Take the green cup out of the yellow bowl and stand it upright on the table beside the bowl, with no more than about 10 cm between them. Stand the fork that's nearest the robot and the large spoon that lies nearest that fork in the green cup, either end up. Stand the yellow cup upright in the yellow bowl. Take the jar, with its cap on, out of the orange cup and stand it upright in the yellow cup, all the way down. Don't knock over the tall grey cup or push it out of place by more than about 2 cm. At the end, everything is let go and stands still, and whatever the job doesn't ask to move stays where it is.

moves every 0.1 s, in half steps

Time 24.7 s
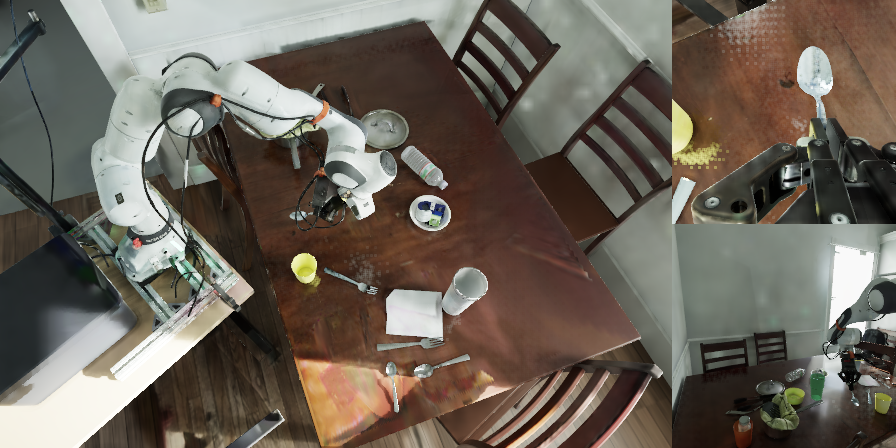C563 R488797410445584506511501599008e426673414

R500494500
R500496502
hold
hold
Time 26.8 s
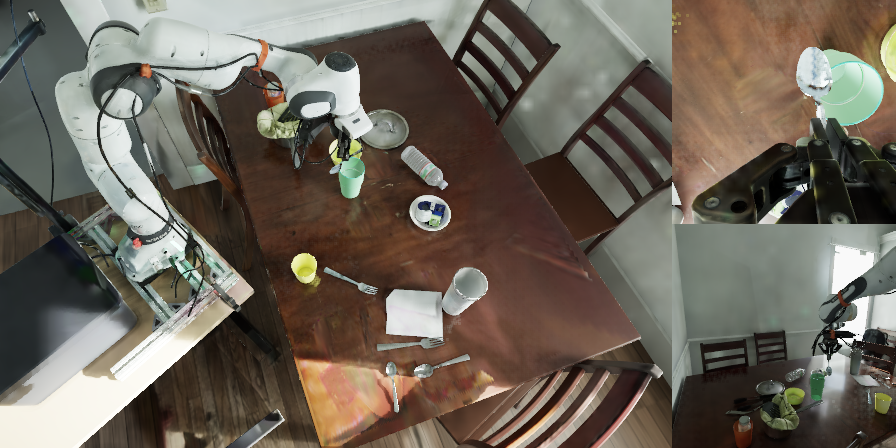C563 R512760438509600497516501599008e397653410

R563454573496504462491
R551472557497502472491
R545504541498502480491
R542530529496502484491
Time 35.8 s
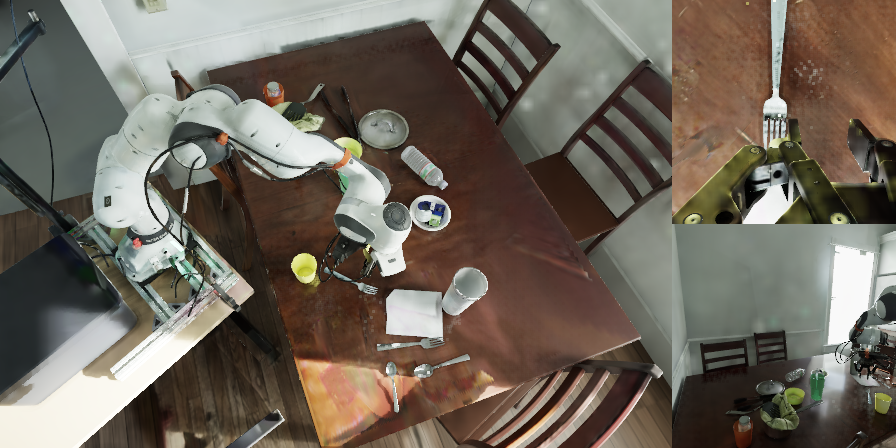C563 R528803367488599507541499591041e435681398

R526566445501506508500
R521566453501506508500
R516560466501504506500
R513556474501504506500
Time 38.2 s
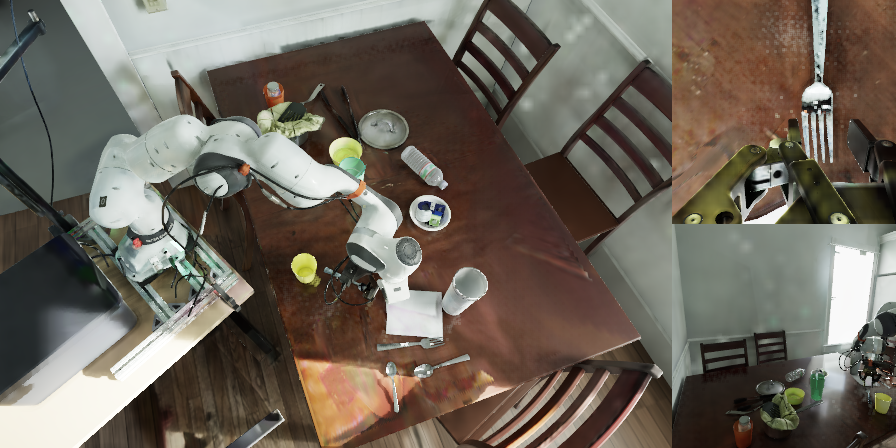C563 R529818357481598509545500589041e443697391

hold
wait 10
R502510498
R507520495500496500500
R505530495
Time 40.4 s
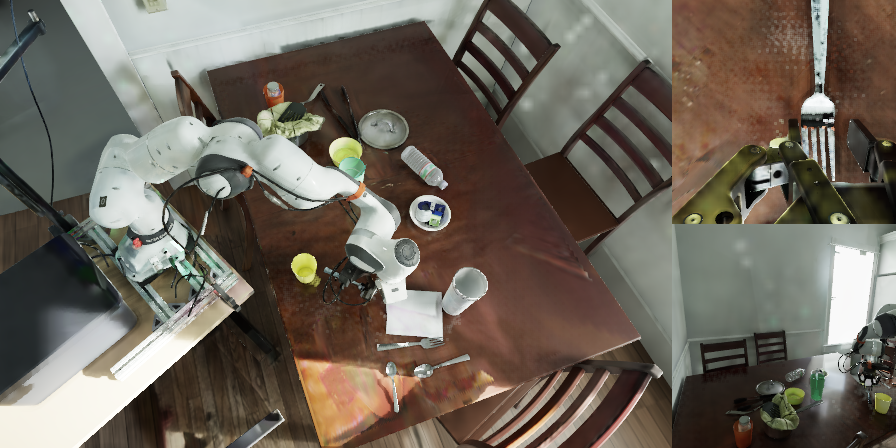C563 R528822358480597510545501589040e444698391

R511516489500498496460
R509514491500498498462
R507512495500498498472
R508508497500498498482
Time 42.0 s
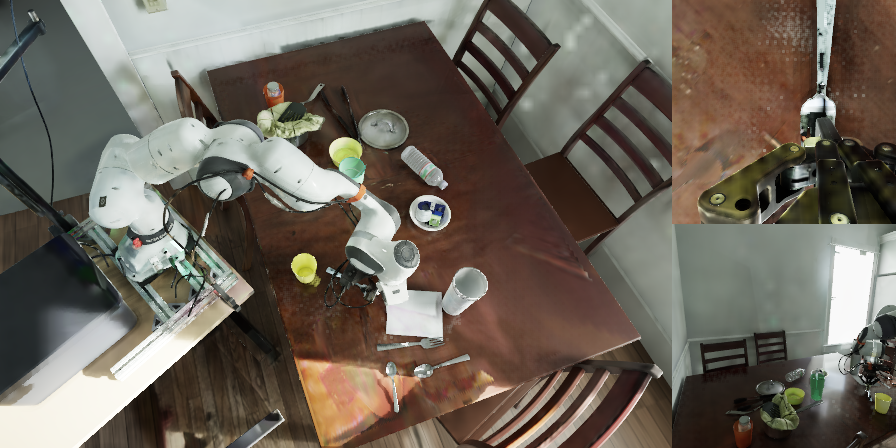C563 R530823357483598508545500589000e444698391

R486404532481514488500
R474380549474522485500
R470364568468528484500
R466358574466530482500
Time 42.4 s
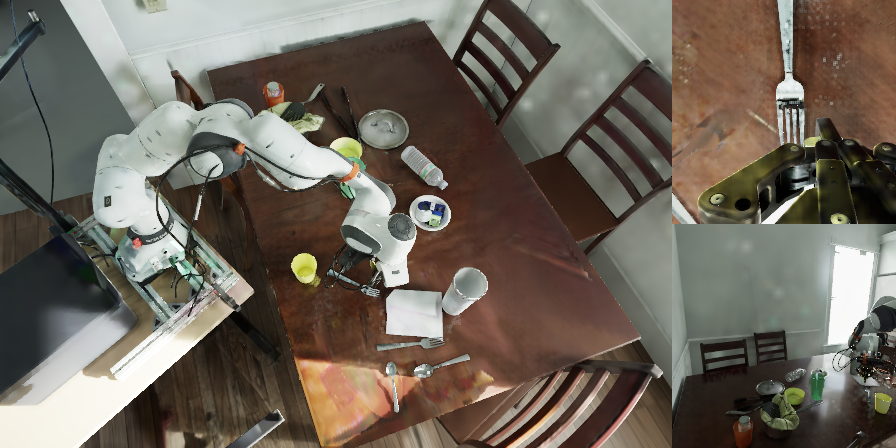C563 R534810362493600498552506585000e439689399

R460394555474522487500
R455432531483514494500
R452468506492510499500
R458484487494508503500
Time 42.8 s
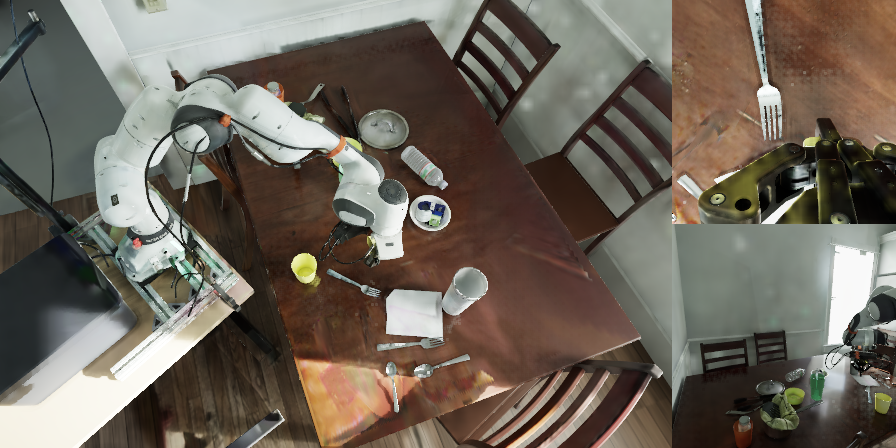C563 R533800369497600491557509581000e433680407

R464488484494506503500
R471484491494504503500
R478484499
R482486504
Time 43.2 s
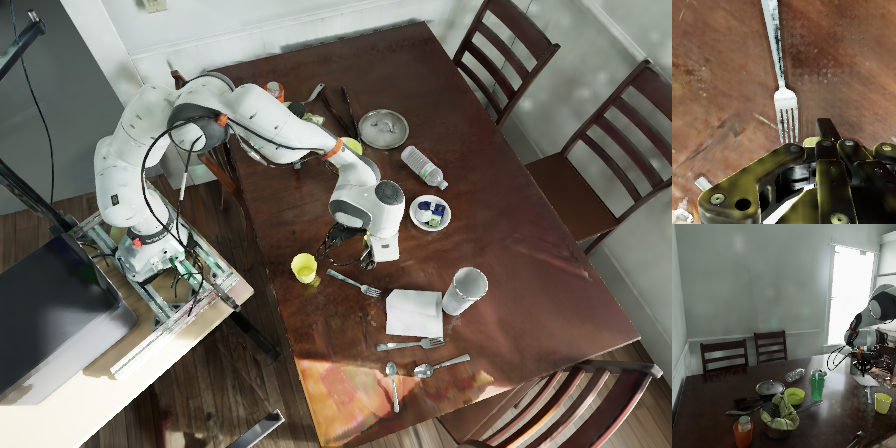C563 R530799367496599489559511580000e432678406

R491490505
R494496503
hold
R502504498
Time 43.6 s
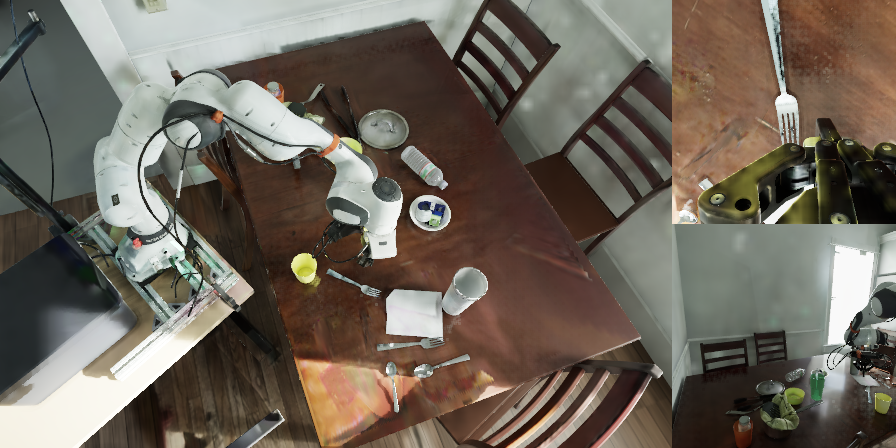C563 R528798368496599489559511580000e430676407

R504504498
R506504497
R506502497
R506504497
R506504497
R514514484504498502514
R523526471509494505506
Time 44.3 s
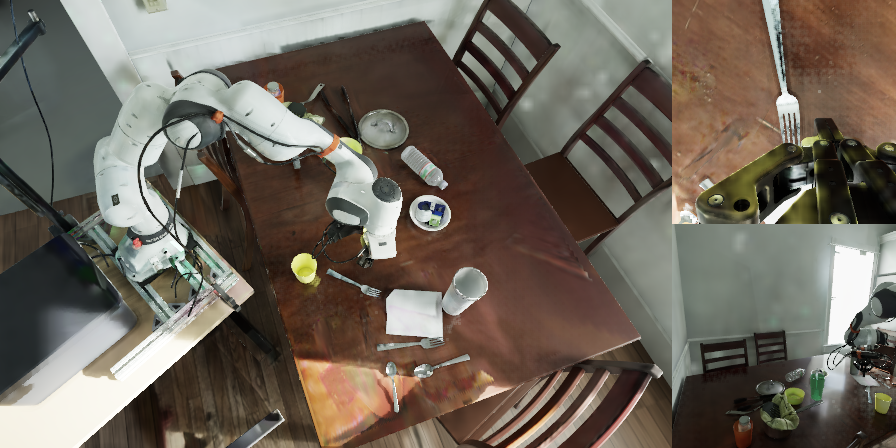C563 R528798367496599489559511580007e431677406

R529544456515490510523
R530558450522486514514
R531570452528484517536
R531576458530482517526
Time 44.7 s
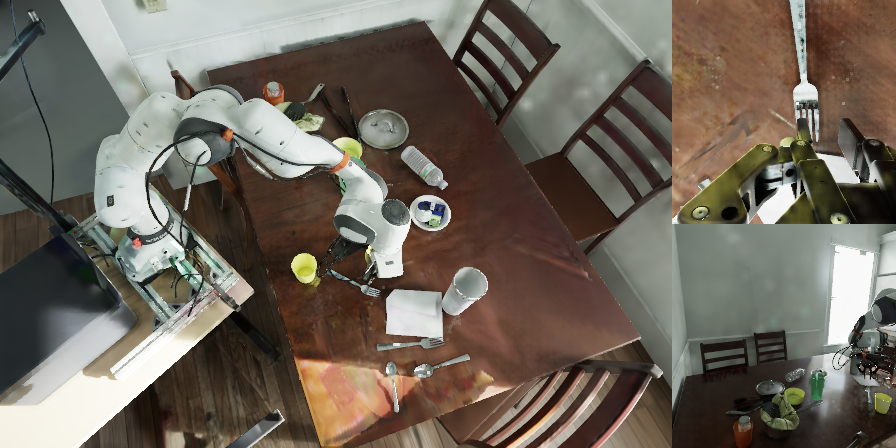C563 R530805359491599494555510583033e436684400

R531578468532482516517
R528574481530484515507
R525562491528486513500
R521554504523488509500
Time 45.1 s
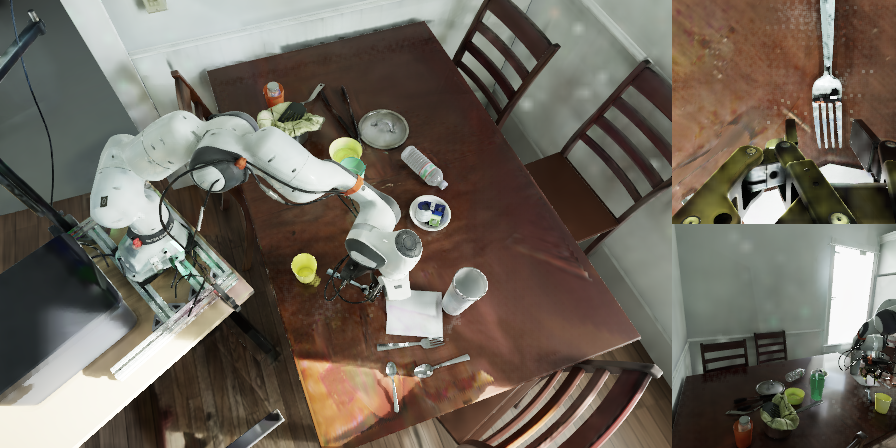C563 R531815353484599502549506587045e443694392

R516544514519492506500
R510538519517494504500
R507530521514494502500
R502526520514496502500
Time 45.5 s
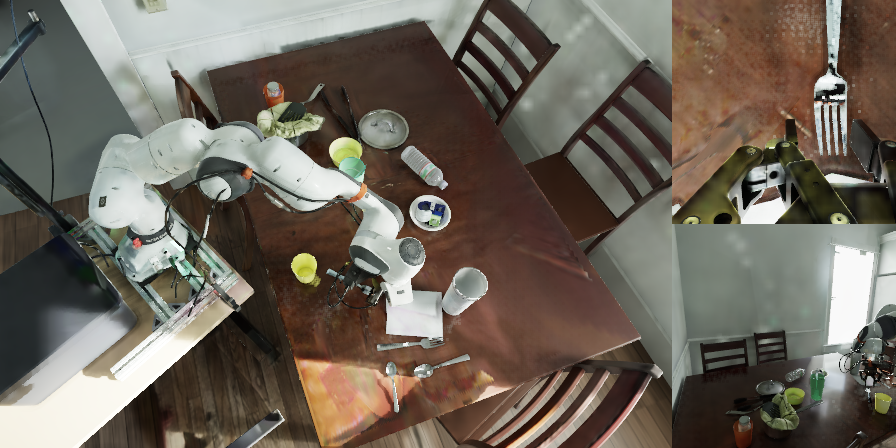C563 R532820353482598504547505588045e445700390

R500522518514496502500
R500522518514498500500
R502518516514498500500
R502518516512498501500
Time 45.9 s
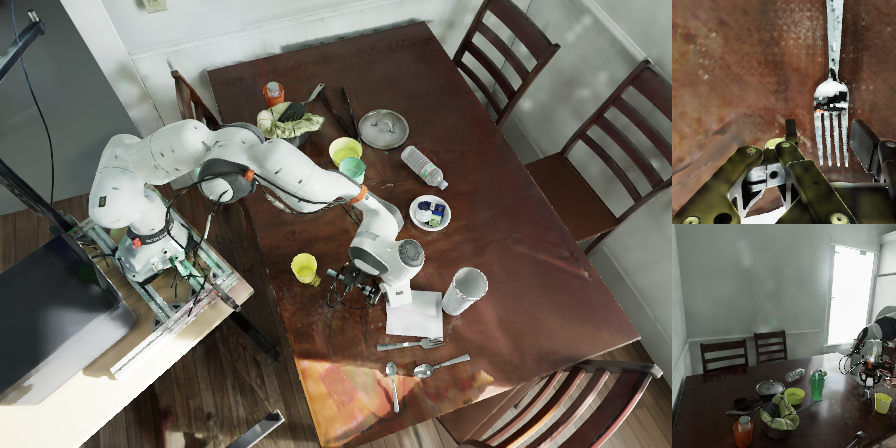C563 R531822353481598505547505588045e445701390

R500518516512498499500
R502514516512498499500
R504512516512498499500
R504510514512498499500
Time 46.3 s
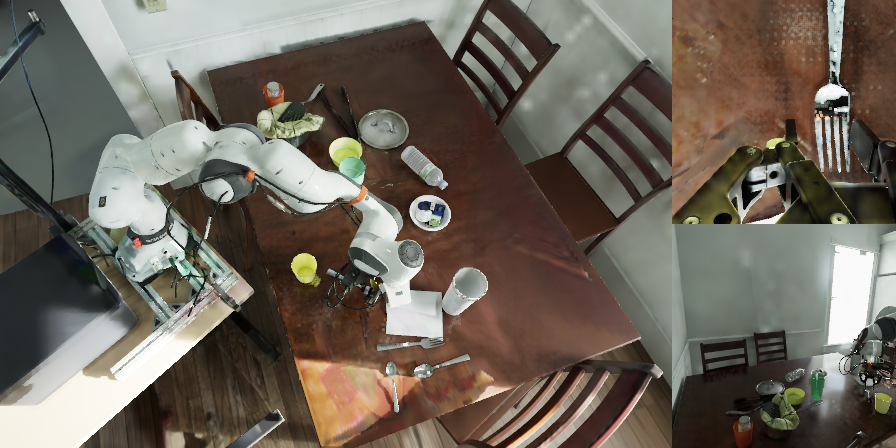C563 R531823354480598505547505588045e445701390

R506508513512498499500
R506508513512498499460
R506508513512498499460
R505506509510498499460
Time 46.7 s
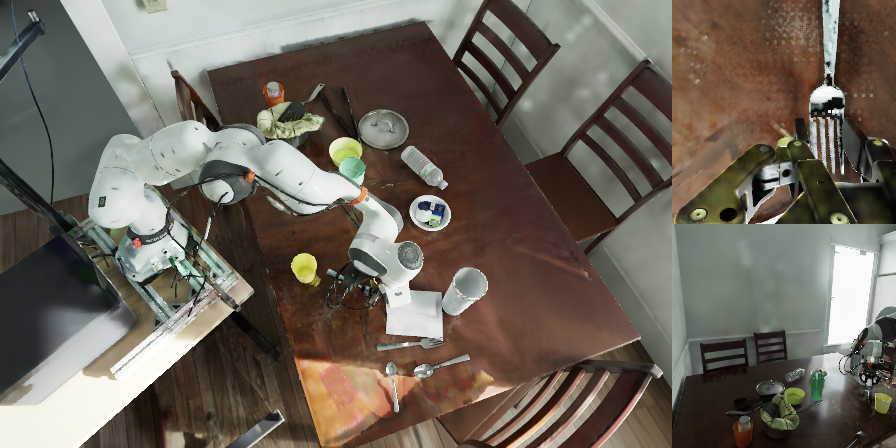C563 R531824355481598507546502589028e445701389

R503504506506498499468
R502502504504500500475
R500502504502500502475
R498502504500500502475
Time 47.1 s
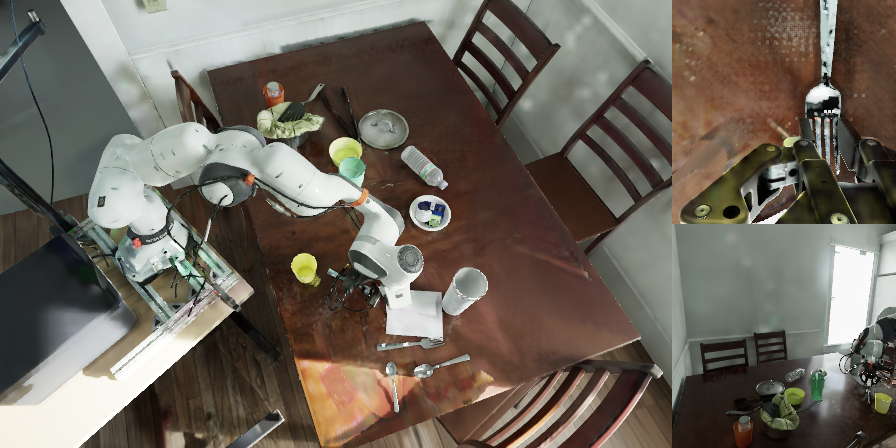C563 R532824355482598510546500589025e445702388

R498502504
R498502502
R498502502
R496502500
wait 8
R496490500
R494480499
R493458507494504497490
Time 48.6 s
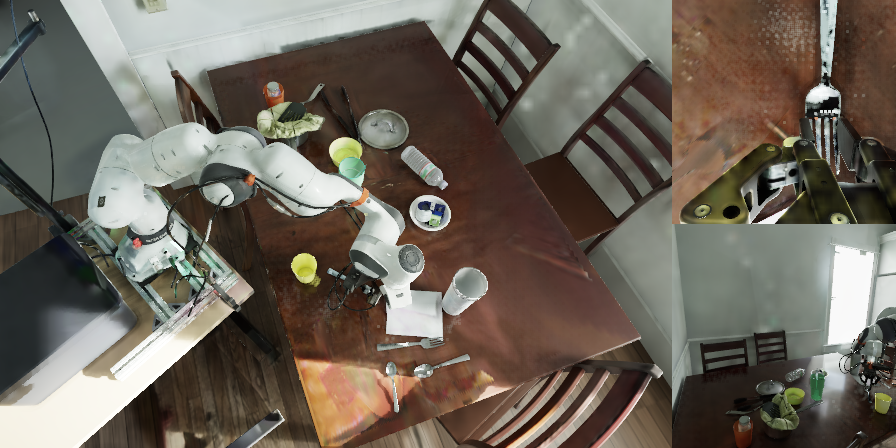C563 R532824355481598510545500589025e445702389

R489436513489508493490
R487402530480516486490
R485376542471520479490
R486356554467524476490
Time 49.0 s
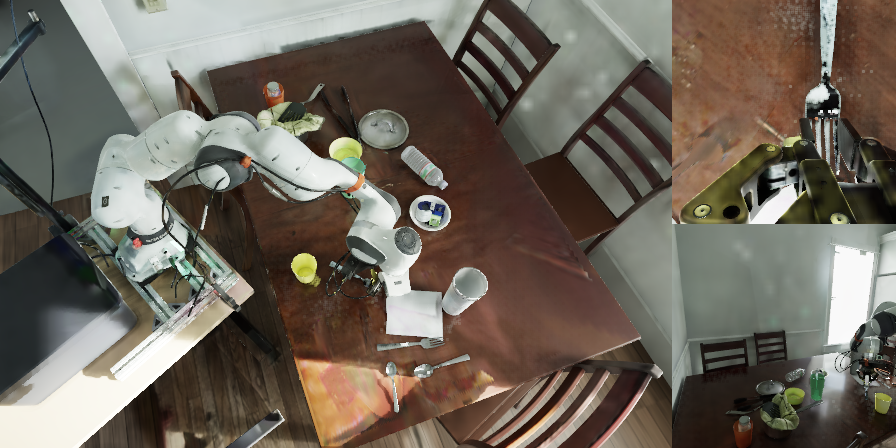C563 R533815359487599502551505586025e442694396

R485350562465526474490
R481384544476520481490
R478424523486512487490
R477460497493506493490
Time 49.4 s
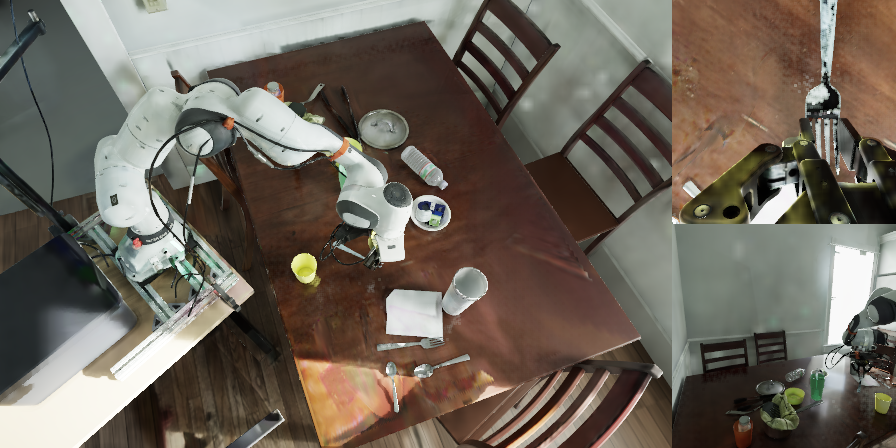C563 R532801369493599491559511580025e435682406

R485478478495504495490
R491480477495502495490
R498478484495502493490
R501476492497500494490
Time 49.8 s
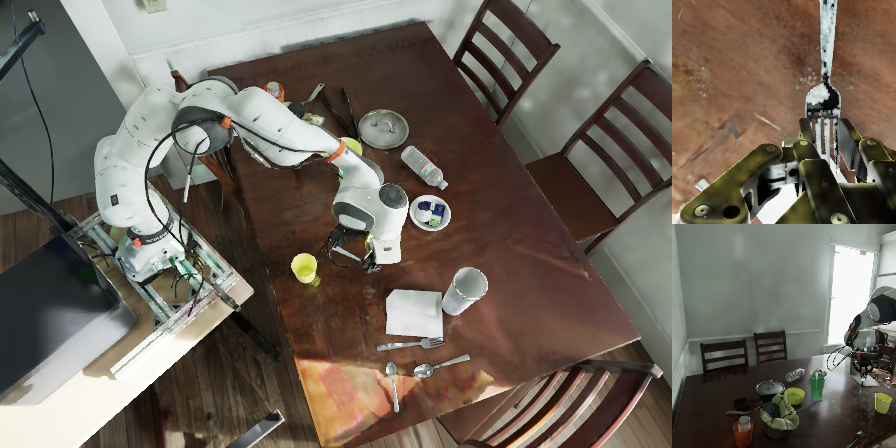C563 R531801366495599489560512579025e433680406

R500480500
R498486502
R500496504
R500502504
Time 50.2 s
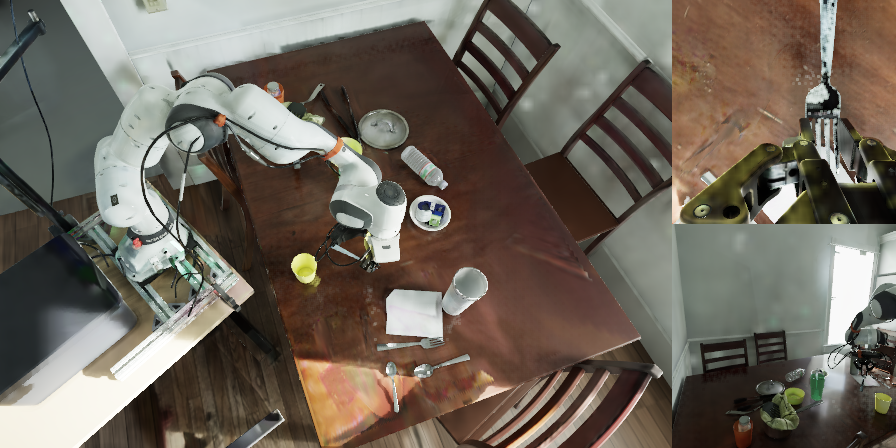C563 R531798366496599489560511579025e432678406

R502506504
R502506502
R504504500
R504504498
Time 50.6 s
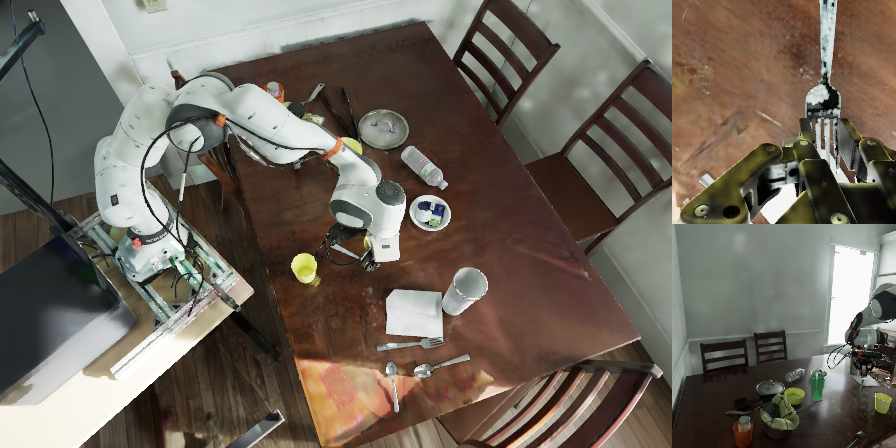C563 R530798366496599489560511579025e432678406

R504504498
R504504498
R504504498
R504504498
R504504498
R504502498
R504502498
R504500498
R504500500
R504500500
R504498500
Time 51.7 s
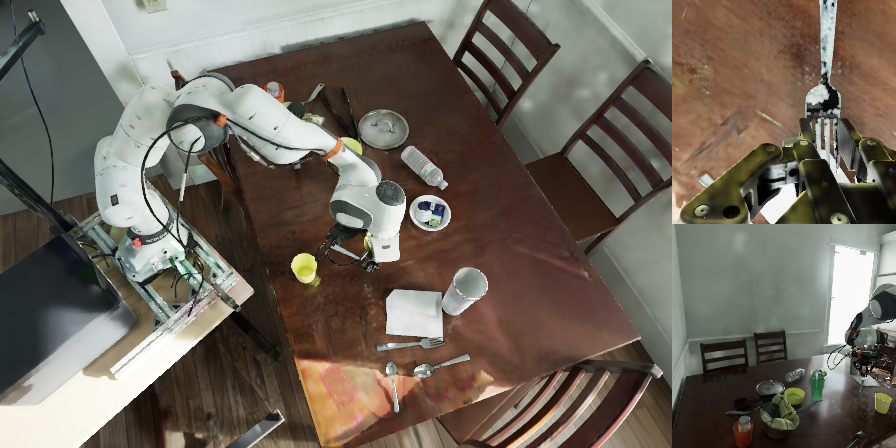C563 R530799366496599489560511579025e432678406

hold
hold
hold
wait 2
R489480511496506496490
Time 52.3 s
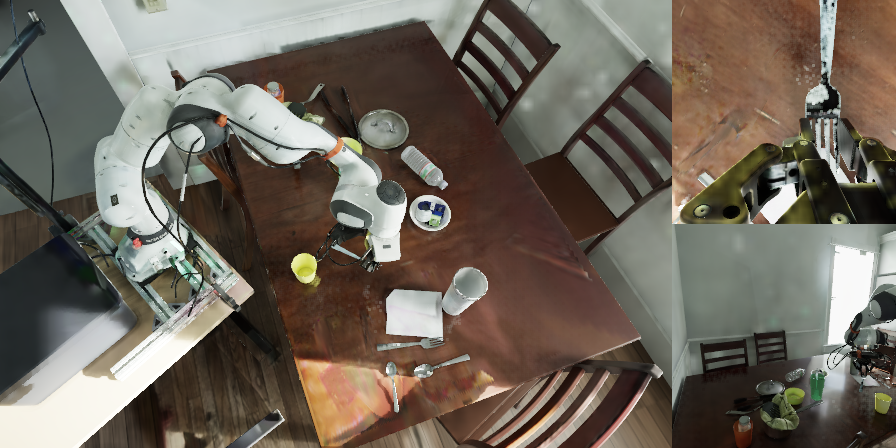C563 R531799366496599489560511579025e432678406

R483460526489510493490
R477428549480516486490
R468402572474518481490
R458380593469522475490
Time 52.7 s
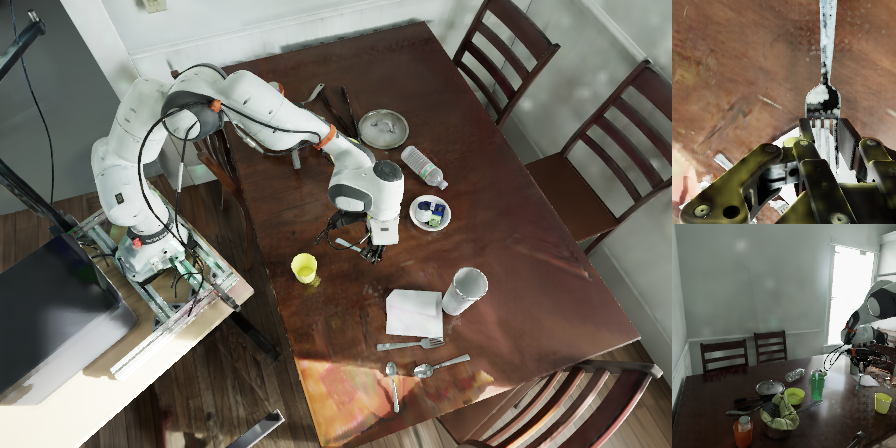C563 R532790371501597476567517572025e427675413

R449370603469526473490
R446370605468528471490
R446376603470528471490
R446384603471528473490
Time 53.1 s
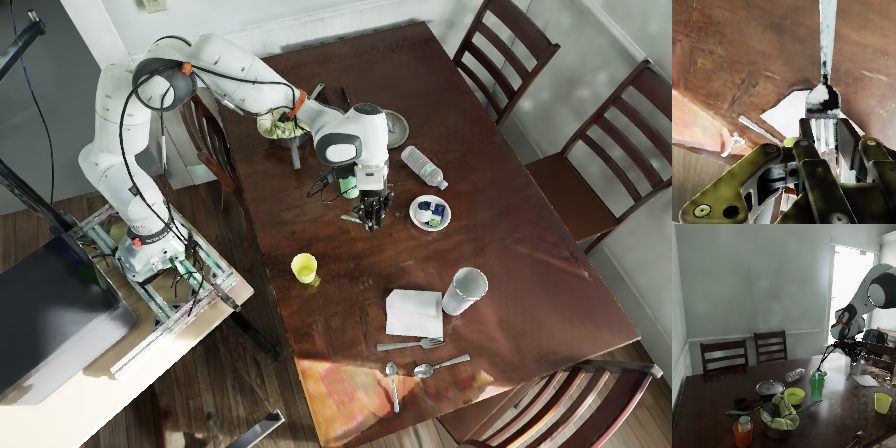C563 R530770386512589456579518559025e412666423

R443390601471530477490
R446394603469530477490
R450396604467532478490
R456400608465532478490
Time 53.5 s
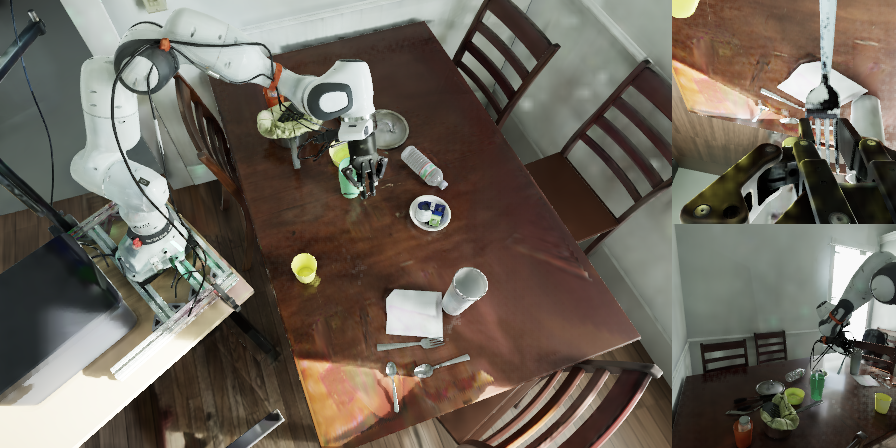C563 R525754403516578440589516544025e402663431

R463400613463532476490
R474416602465528478490
R480432591465524480490
R485446582468522484490
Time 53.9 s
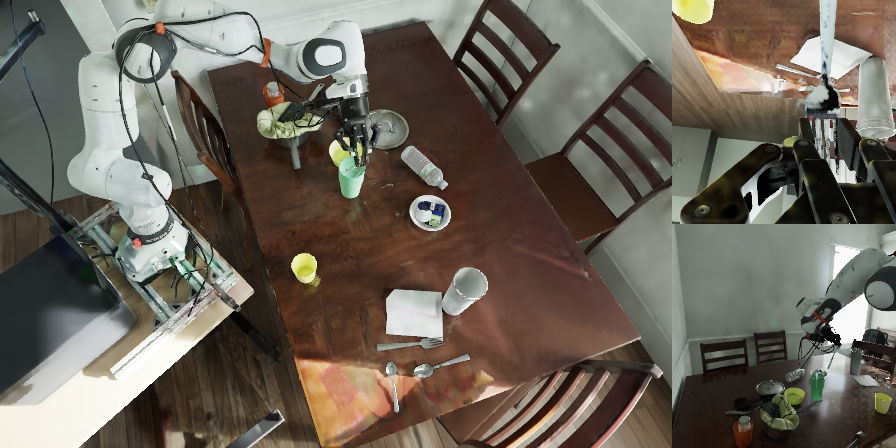C563 R521742420516566427595510530025e398667440

R490462553475518489490
R493470557475518489490
R490476568477518489490
R485478578477518489490
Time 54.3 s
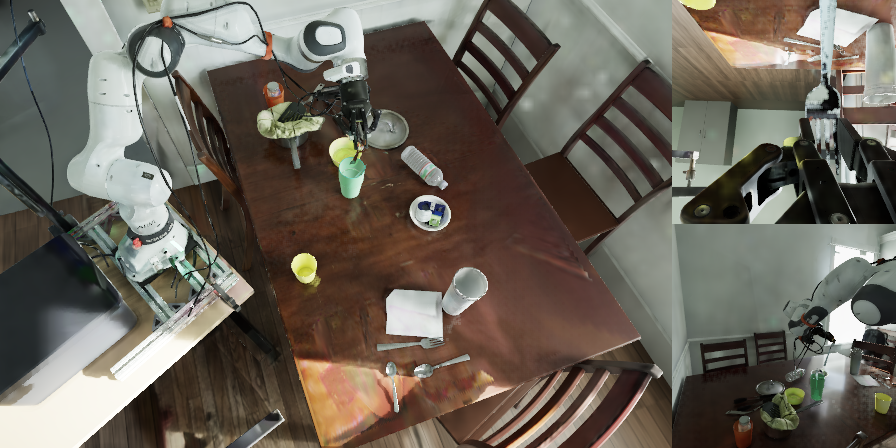C563 R520737429514555418598505521025e399675448

R485494594477520489490
R484508603479520488490
R489516582483518492490
R499540559490514497490
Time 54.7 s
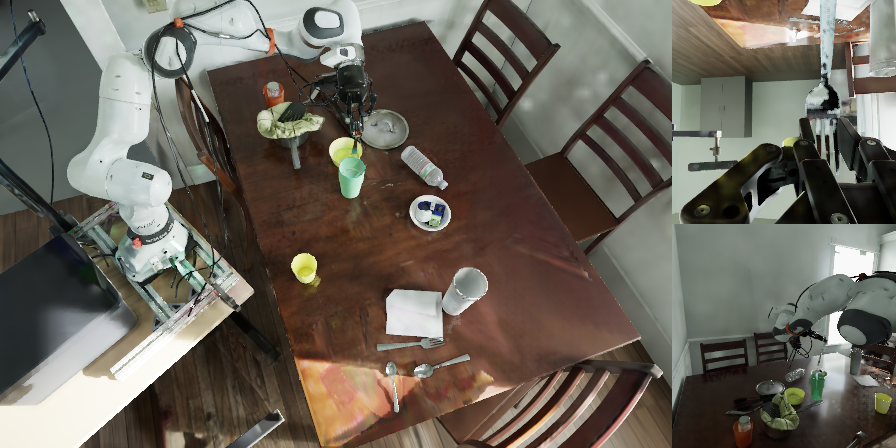C563 R518737442512544411599499513025e401686456

R504560538494512501490
R505580522498508502490
R502594516502506504490
R495578513505506505490
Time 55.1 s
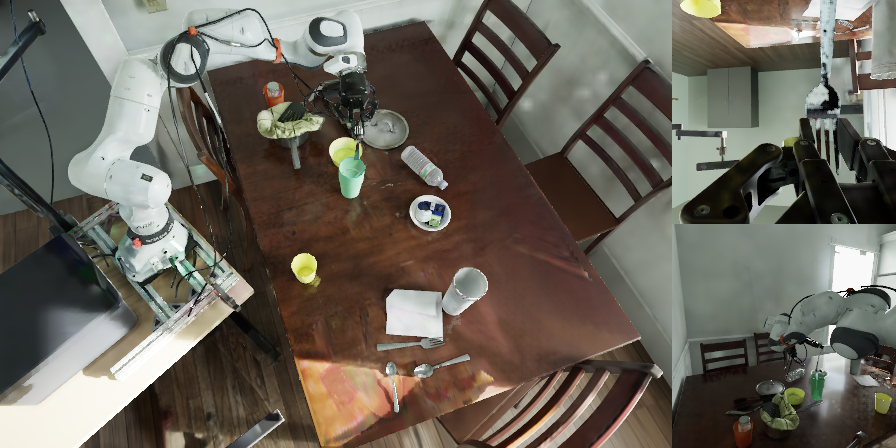C563 R519747445510539409599498510025e405695460

R496582515507504505490
R496588517509502505490
R498576514509502505490
R498584514508500503490
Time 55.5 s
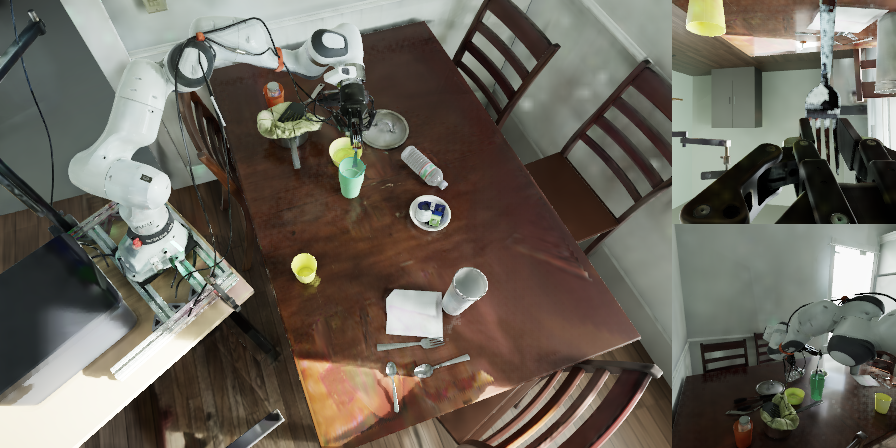C563 R518757445509539408600499509025e407701461

R500592516508500503490
R500580514508500503490
R500582514509500505490
R501578512509500505490
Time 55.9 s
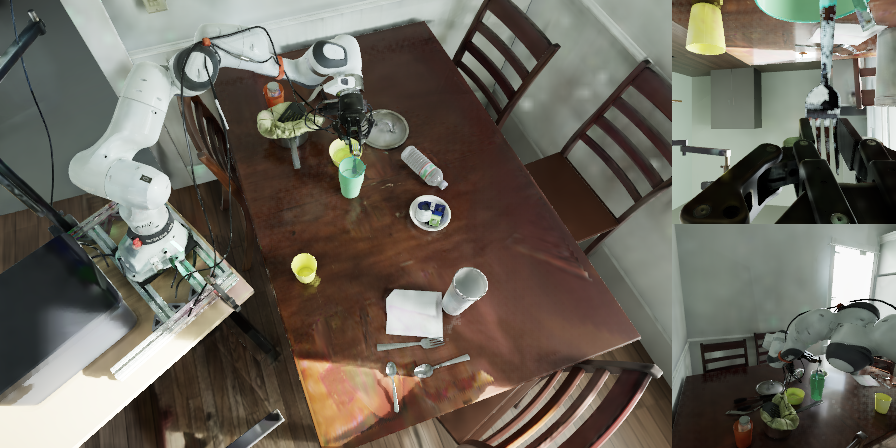C563 R518768446509538408600499509025e408705462

R501574512511502505490
R501562512509502505490
R497554510509502505490
R495548511508500503490
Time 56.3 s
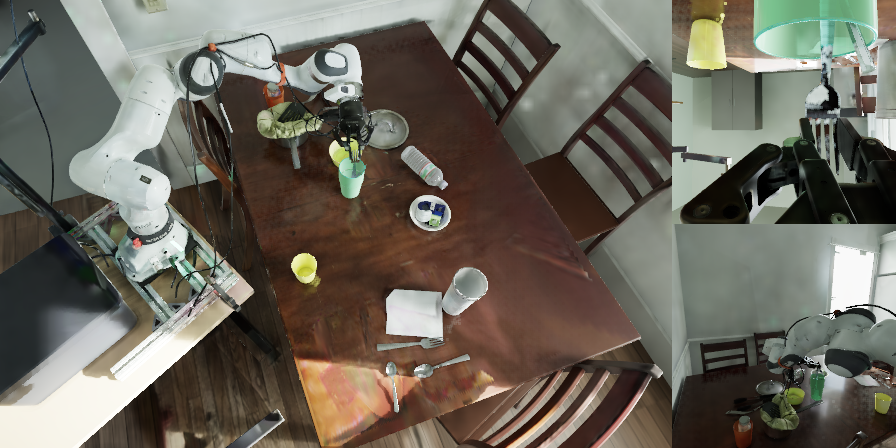C563 R518775446509538408600499509025e410709463

R493544511510500503490
R493540511511500505490
R491536507511502505490
R489534505511502505490
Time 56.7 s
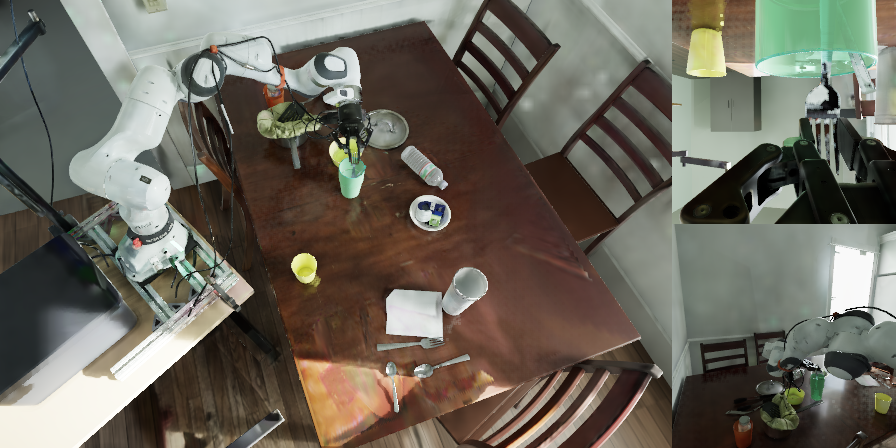C563 R518779447509538408600498510025e410711463

R491534505509502505490
R491534505509502505490
R491530505509502505490
R493524505511502505490
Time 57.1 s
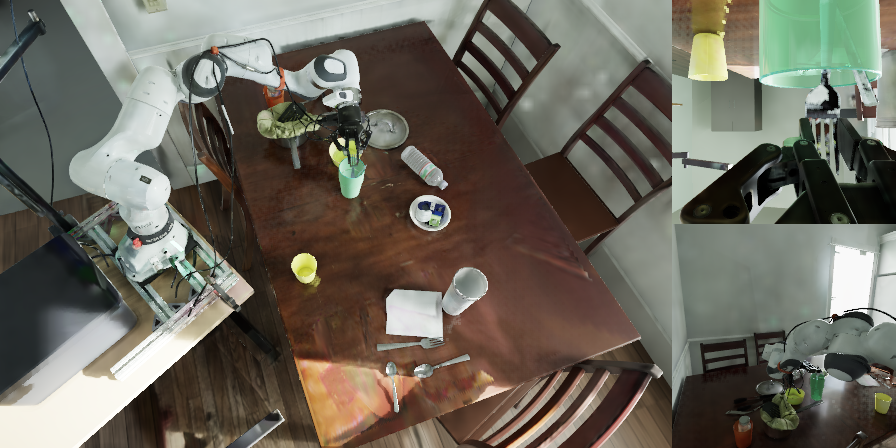C563 R517781447509538408600498509025e410712463

R495520505511500505490
R495516505511500505490
R493516505511502505490
R490516503509502505490
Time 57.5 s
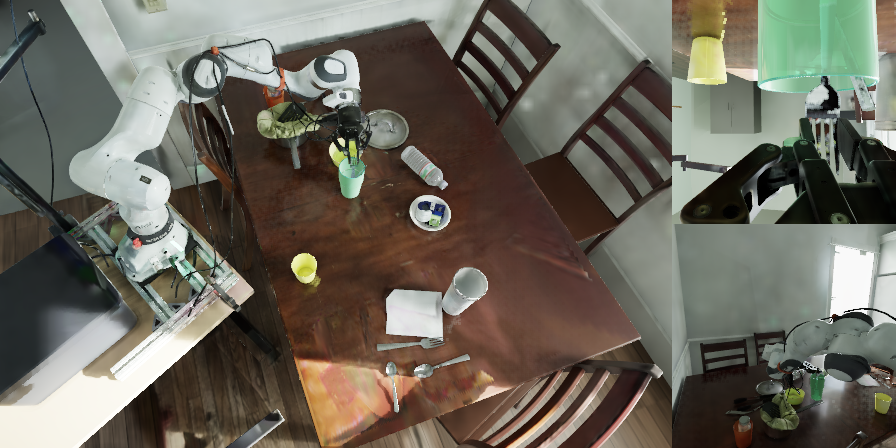C563 R518782447509539408600498509025e410712463

R492512503509502505490
R494508501507500505490
R494504501504500504490
R494500499
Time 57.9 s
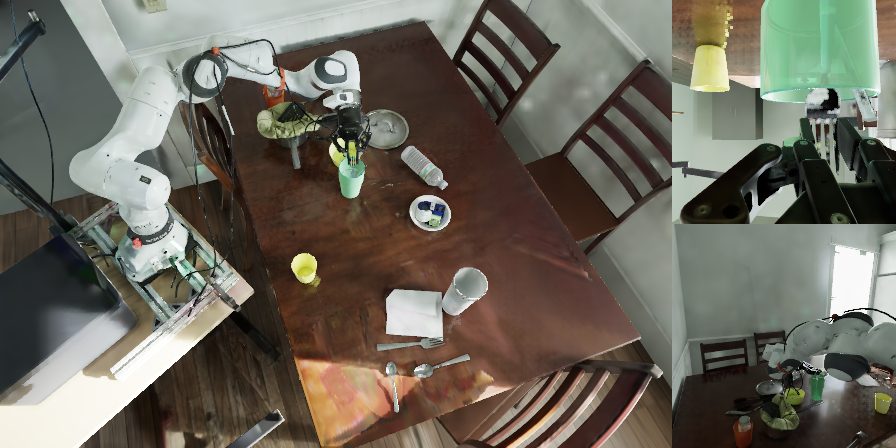C563 R517784448509541409600499509025e410712463

R494496501
R496496500
R498496500
hold
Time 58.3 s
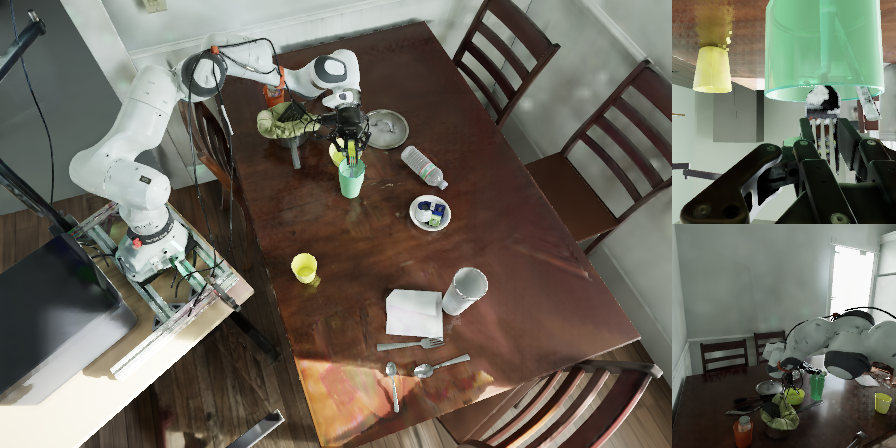C563 R517784448508543410600499509025e410711463

hold
R500500498498500500514
R498500498498500500513
R497490508498500500513
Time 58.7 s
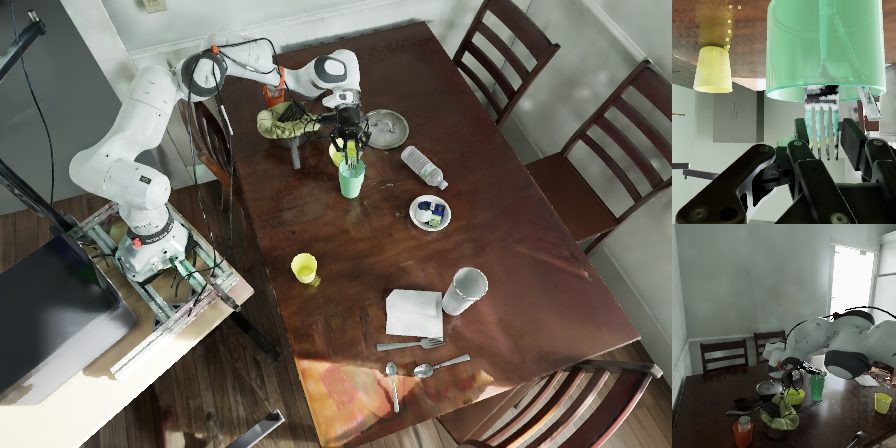C563 R516784448508543410600500509035e410710463

R494482517498500500506
R492464533
R491450545
R482440522505496505500
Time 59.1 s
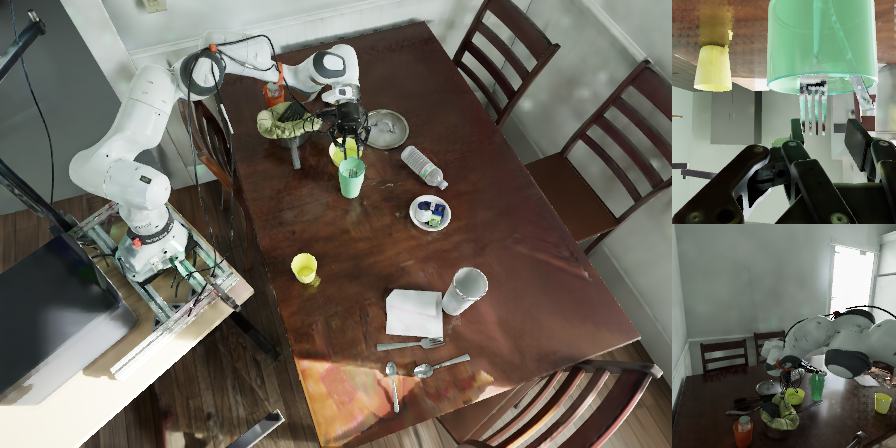C563 R516781451509544411599500510038e409708463

R477438493511492509500
R468442453516488512500
R463446424522486516500
R458456418520486516500
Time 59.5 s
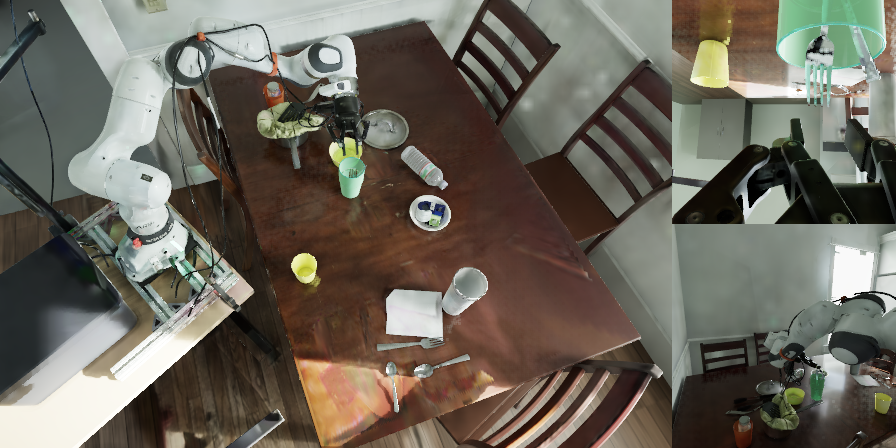C563 R514774448511552415599504515038e404696461

R451464409522484518500
R449470407524482517500
R451474407526480517500
R451476405528480517504
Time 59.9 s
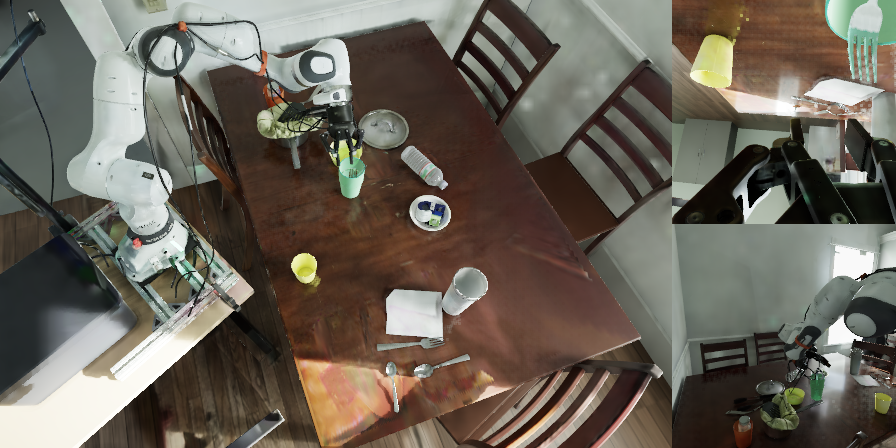C563 R510770435512563423596511524038e397678452

R452478403528480517500
R455478405528480517500
R455484405530480517500
R457486404530480517500
